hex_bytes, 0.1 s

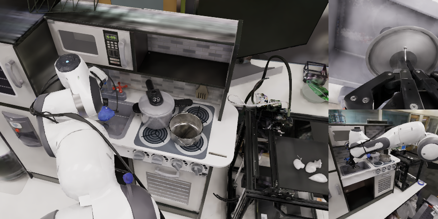R -267 792 717, -2 95 32, -100 1 -8, 3. Camera 1333, 0 74 68, 100 0 0

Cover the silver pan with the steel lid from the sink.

7DD7FB7A7800800800FEE
